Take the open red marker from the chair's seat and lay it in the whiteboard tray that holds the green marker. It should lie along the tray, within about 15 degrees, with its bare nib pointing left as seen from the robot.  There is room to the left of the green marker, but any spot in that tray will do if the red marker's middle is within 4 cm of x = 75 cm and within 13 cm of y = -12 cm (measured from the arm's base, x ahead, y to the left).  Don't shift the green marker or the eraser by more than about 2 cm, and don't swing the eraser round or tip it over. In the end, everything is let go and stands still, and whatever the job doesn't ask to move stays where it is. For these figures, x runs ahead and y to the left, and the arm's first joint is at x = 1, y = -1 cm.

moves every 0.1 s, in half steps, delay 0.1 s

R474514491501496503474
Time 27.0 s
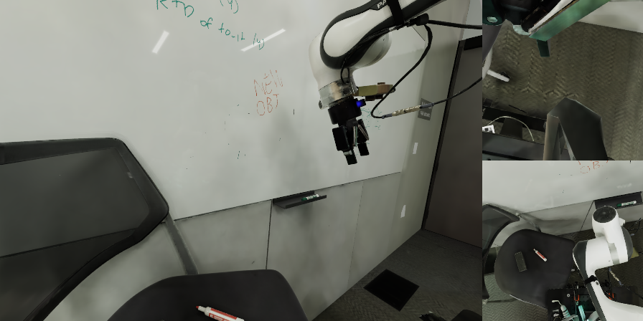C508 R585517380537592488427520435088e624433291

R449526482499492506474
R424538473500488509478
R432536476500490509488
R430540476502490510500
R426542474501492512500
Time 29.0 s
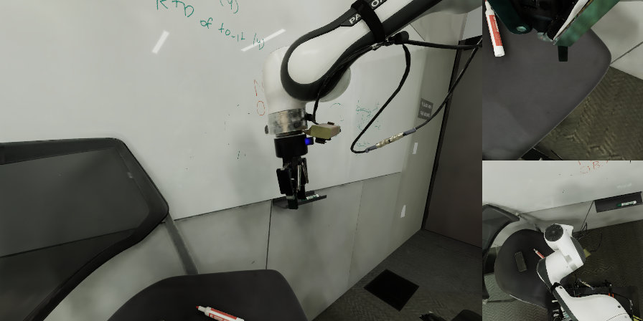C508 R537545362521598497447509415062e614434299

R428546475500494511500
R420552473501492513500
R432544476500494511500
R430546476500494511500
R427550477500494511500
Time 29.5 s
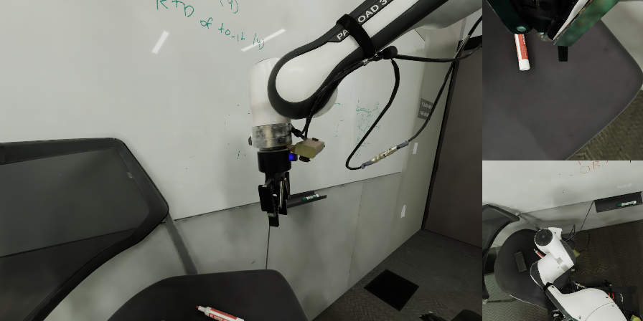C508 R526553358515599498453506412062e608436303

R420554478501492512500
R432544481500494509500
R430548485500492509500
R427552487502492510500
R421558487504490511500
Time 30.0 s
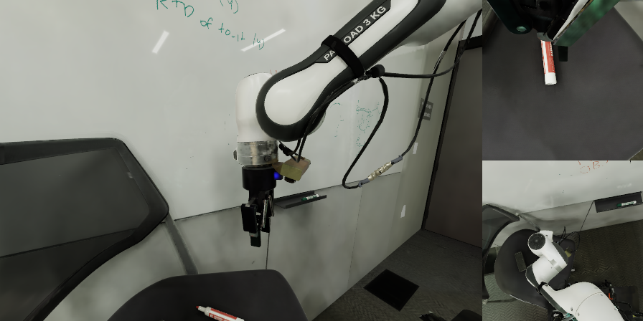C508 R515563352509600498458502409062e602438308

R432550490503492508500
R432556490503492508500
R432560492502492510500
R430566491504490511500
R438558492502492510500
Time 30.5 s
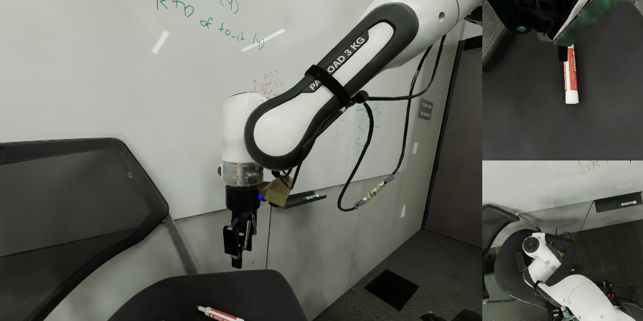C508 R505574349504600499465500406062e595443314

R449556497501494507500
R458550501502498505500
R465546504
R469540506
R471534507
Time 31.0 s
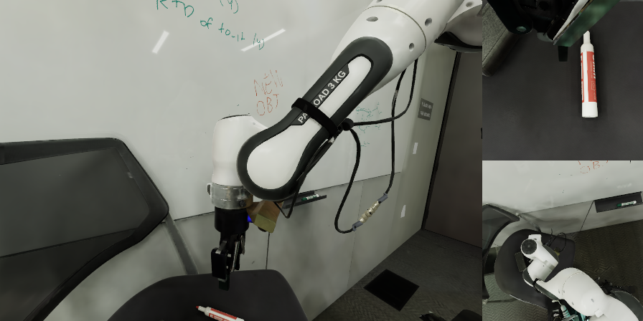C508 R500584346502600498469499405062e589447319

R474526508505500504500
R476522509
R480520511
R480518511
R480518511
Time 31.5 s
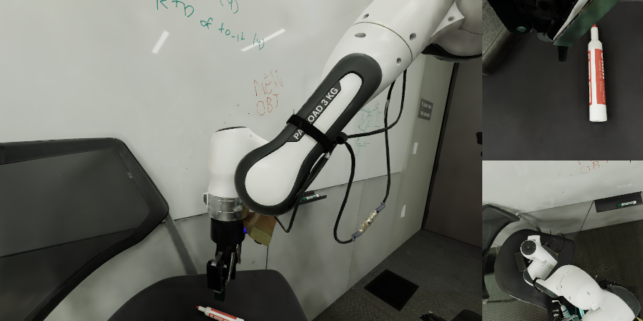C508 R498589346501600498470499405062e586450322

R480514511
R482510512
R484504512
R485502513
R485500513
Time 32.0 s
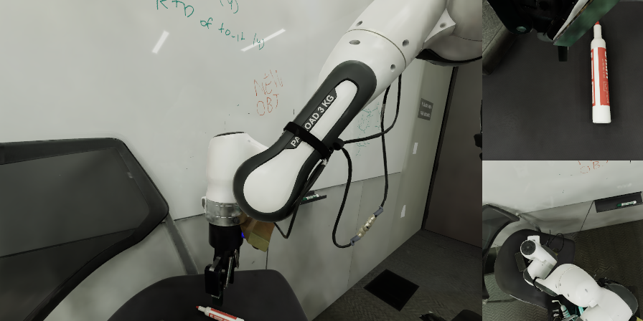C508 R497590346501600498469499405062e585451322

R489500510
R493500506
R497500503
hold
hold
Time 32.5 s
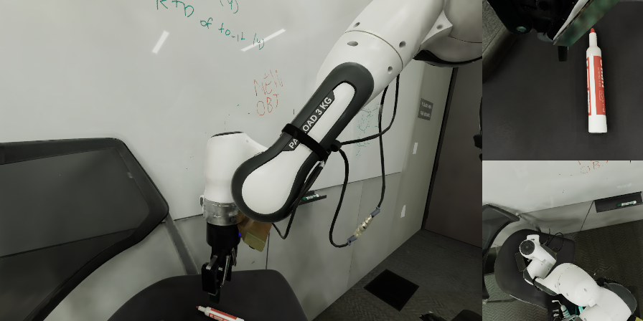C508 R496590347500600500468500405062e584452323

hold
hold
R504528500500498500482
R507550499500498500482
R510566498498498499486
R508556497
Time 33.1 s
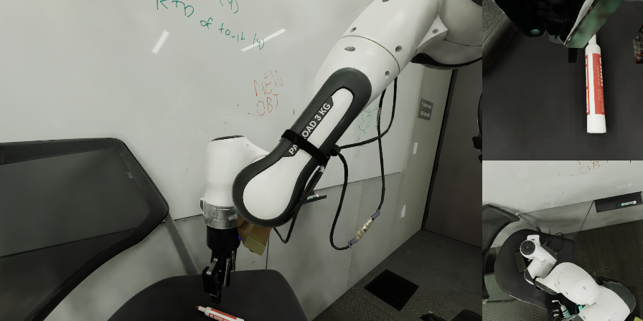C508 R496595348500600500469501405044e583453324

R505548498
R503538499
R498530499
R498526499
R496524500
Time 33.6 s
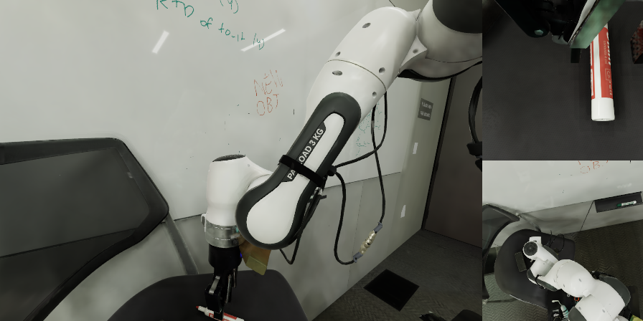C508 R497603347501600499470500405044e579457326

R497522501
R497520501
R497516501
R497514501
R497512501
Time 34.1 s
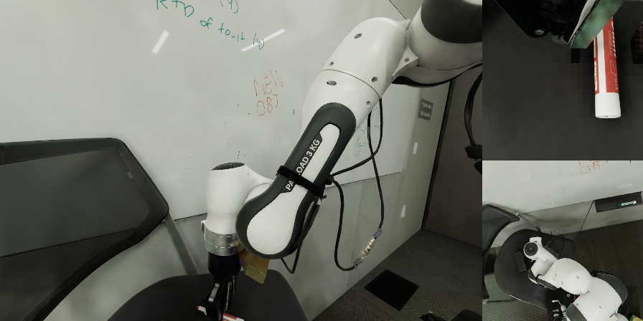C508 R497607347501600499470500405044e577459327

R497508501502502501460
R497504501502502501460
R497500501500500500460
R499498502500500500470
R499498502500500500480
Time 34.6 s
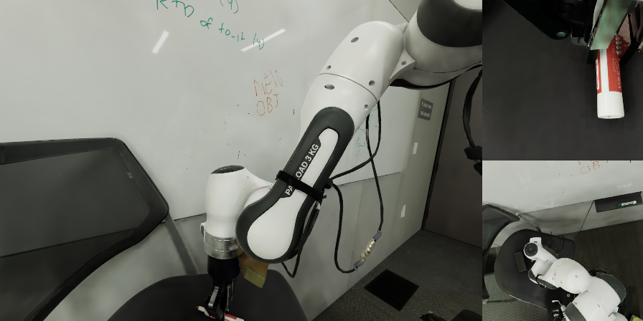C508 R497608347500600500469500405018e577460327

R502500501500500500483
R502500501500500500483
R502500501500500500483
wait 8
R510454513
R518410528502496501490
R537378556506486501490
R559360574511476500490
R582366586512470499490
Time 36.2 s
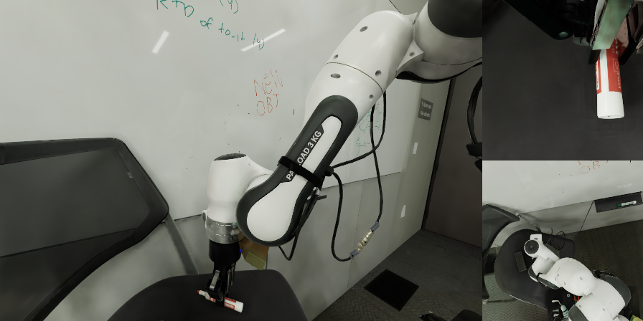C508 R497597356498600504473503404018e582455326

R598380591513466499490
R594404579512468499490
R587426567510472498490
R576440555508474497490
R557456534505478498490
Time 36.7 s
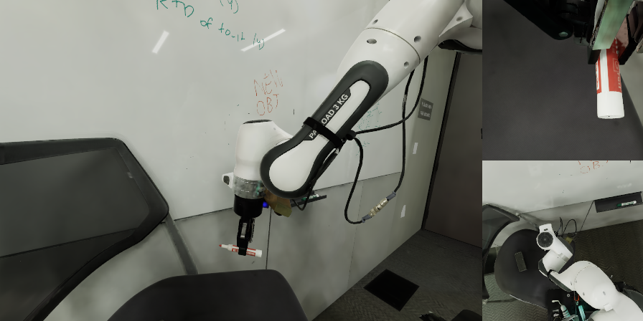C508 R510580375496599513489512401018e595446323

R554460537507478499490
R554460541507478499490
R559456554508476501490
R552462547508480501490
R554462550508480501490
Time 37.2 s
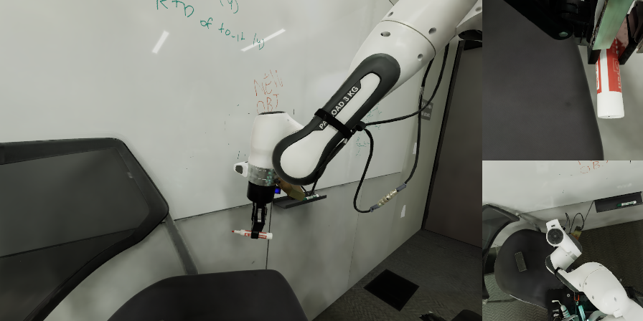C508 R518574386495598517499517401018e600443321

R555464553508478501490
R559462559510476502490
R552466547508480501490
R551468549508480501490
R552468551508478501490
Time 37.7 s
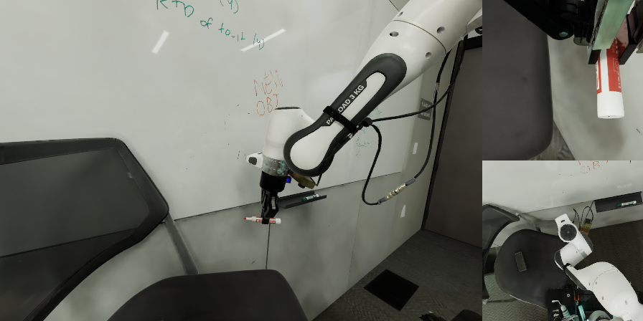C508 R526569398493597522510523403018e605442321

R555466559510476502490
R550472546507482503490
R551472549507482503490
R551472549507480503490
R556470557508478501490
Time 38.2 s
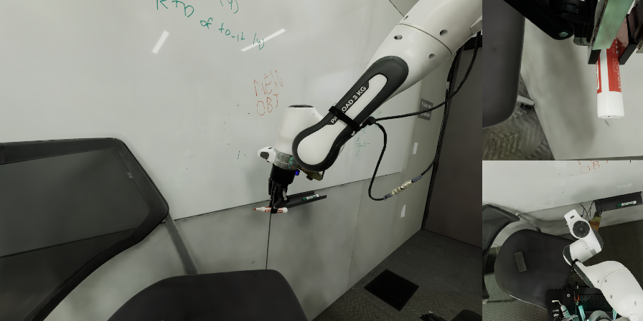C508 R534565410489596527520528406018e608441322

R547474547508480501490
R547476551507480503490
R546476555507480503490
R551474564509478504490
R542478553508482501490
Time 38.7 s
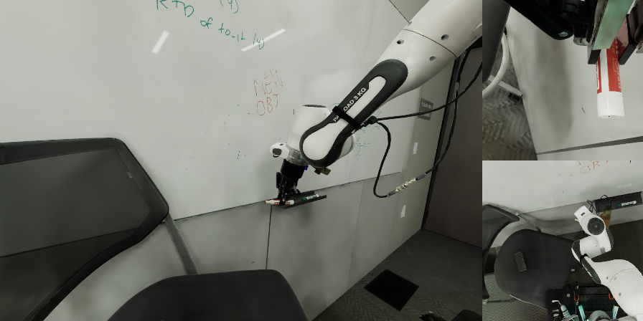C508 R544562422486594530530533411018e611441323

R540480559508480501490
R538482563507478503490
R542484573509476504490
R532488562507482503490
R532494567507480503490
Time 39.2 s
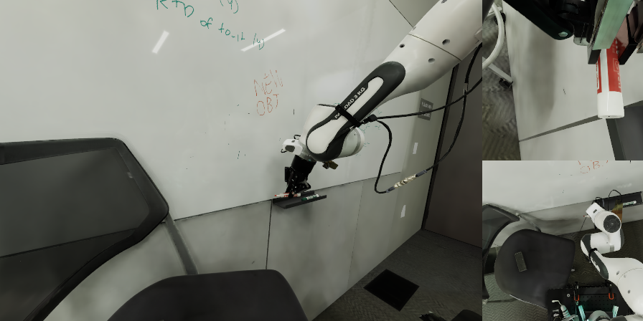C508 R554559434482592534539539416018e614441325

R528498569507478505490
R532498575508478506490
R527498567508482506490
R525504561507484505490
R517506551505488504490
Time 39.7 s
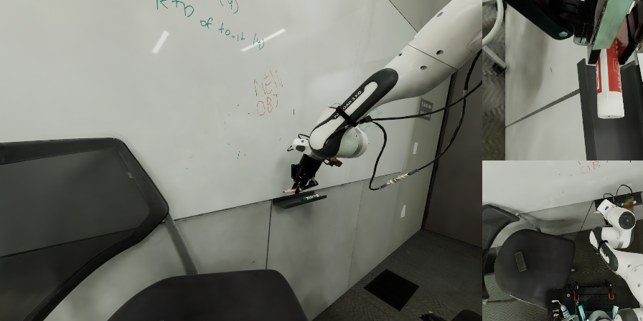C508 R563559445479591537547542423018e617444330

R513506545502490505490
R509504539502492505490
R506504536502492505490
R502502529502492505490
R500502524502494505490
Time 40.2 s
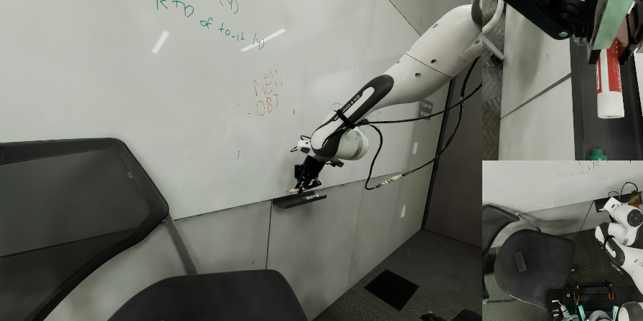C508 R567560451477590537549544425018e619446335

R498500523500494504490
R499500522500494504490
R501500522500494504490
R499500517500494504490
R494500513500496504490
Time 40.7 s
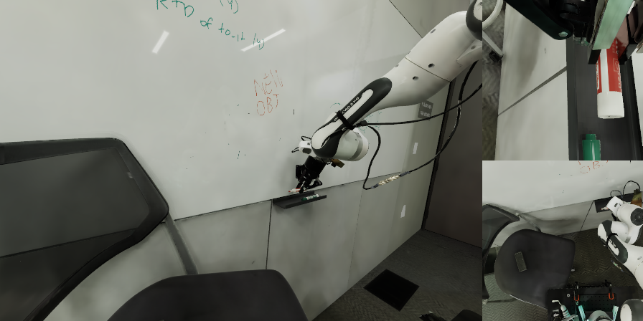C508 R569561454477590538550544426018e621447337

R490498507
R489496506
R489496504
R489496504
R491498505
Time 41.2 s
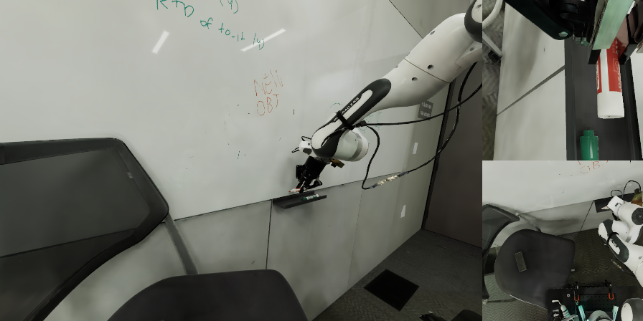C508 R569560455475589538550545426018e621447337

R496500505
hold
hold
hold
hold
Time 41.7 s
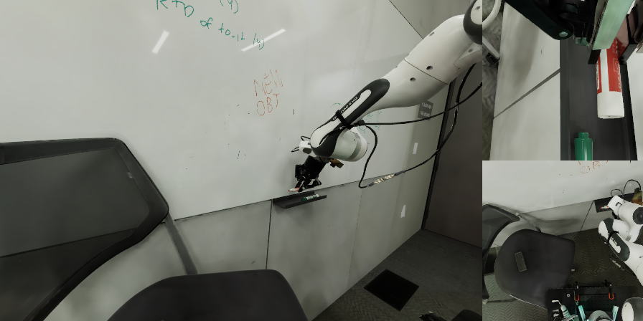C508 R568561456474589537550545427018e621449339

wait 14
R492522514
R483540528500498500490
R478554540
R479554543
R481554542
R485548539
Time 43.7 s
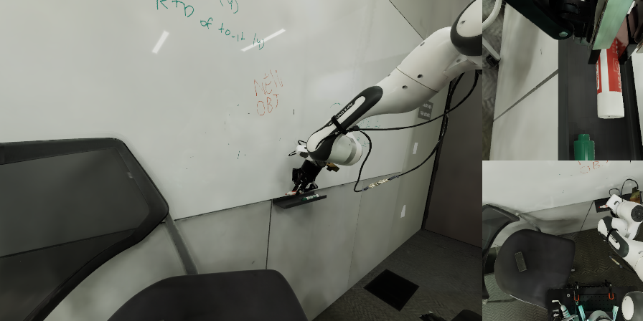C508 R566567459473590535551544426018e620452343

R487540536
R489534530
R491528526
R491524525
R492522523
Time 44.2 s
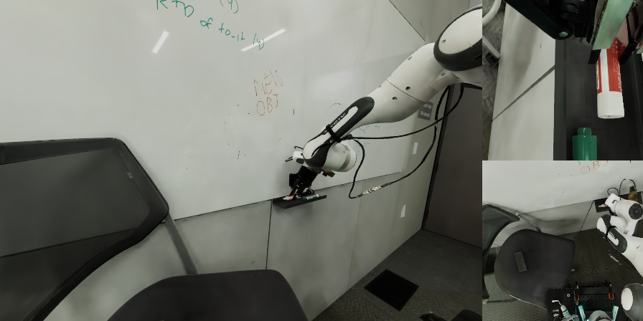C508 R564573461473590535552544427018e619457348

R493520521
R493518521
R494518519
R495514517
R495510515
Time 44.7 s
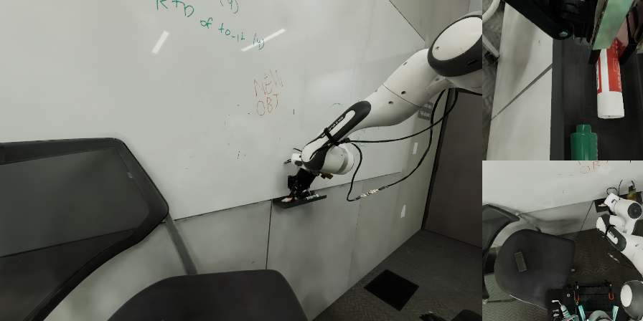C508 R563575463473590535552544427018e619458350

R498508514
R499506513
R498506510
R498504505
R498502504
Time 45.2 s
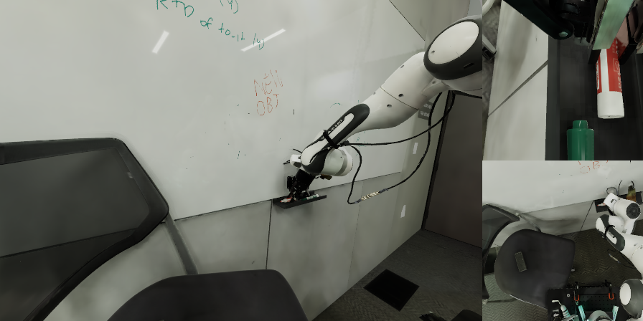C508 R563576464474589537551545427018e618459351

hold
hold
hold
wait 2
R501500498498498499514
R501500498498498499512
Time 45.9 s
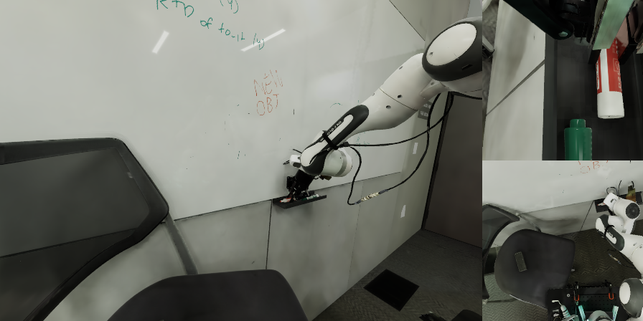C508 R563576465474589537551546427018e618460351

R501500498498498499512
hold
R502502496
R502502496
R502502496
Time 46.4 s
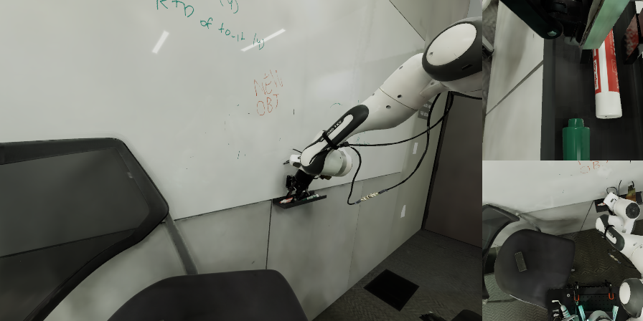C508 R563576465474589537551545427030e618460351

hold
hold
hold
hold
R507484490
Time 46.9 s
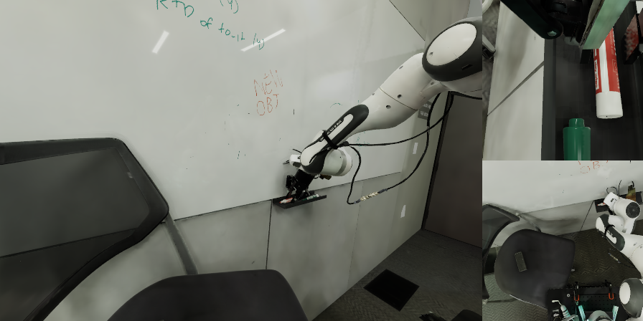C508 R563576465474589537551545427030e618459351

R512466483
R521430468500500500533
R531396455503500499533
R538372438503500499529
R541364426501502498519
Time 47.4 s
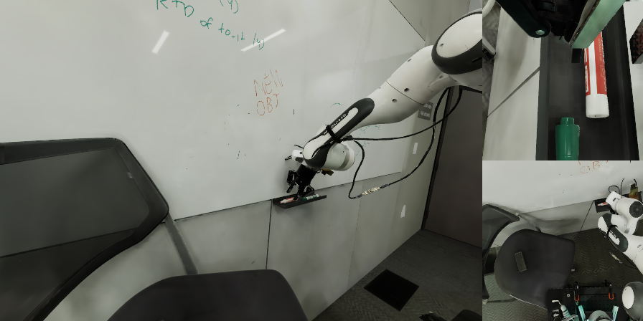C508 R565566464473589537552546428053e621455347

R533400434499502497510
R524440445
R513476460
R506496472
R504500480
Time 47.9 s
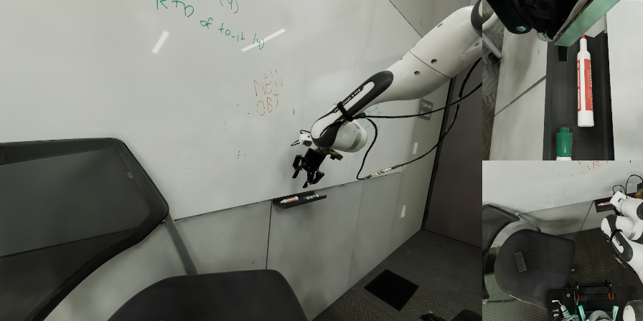C508 R569554457475590536553544427063e622447336

R505496485
R503492488
R503488493
R502490496
R500494500
